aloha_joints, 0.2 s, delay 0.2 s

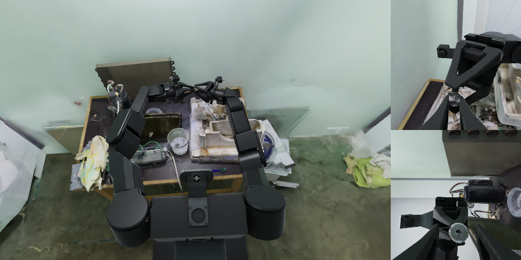R joints -46 7 17 -62 -108 -15 57, 622 -24 267, 36 93 0, 1 0 -100, 43. L joints 68 -15 -58 36 51 -63 -1, 620 -1 270, 20 -97 -14, -98 -20 0, 12. Camera -119 -3 1198, 48 0 -88, -4 -100 -2
[1.186, -0.257, -1.008, 0.624, 0.885, -1.094, -0.024, 0.12, -0.809, 0.127, 0.298, -1.081, -1.881, -0.262, 0.999, 0.43]

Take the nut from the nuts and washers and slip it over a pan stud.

[1.186, -0.257, -1.008, 0.625, 0.885, -1.094, -0.025, 0.00, -0.808, 0.123, 0.300, -1.080, -1.881, -0.262, 0.996, 0.41]
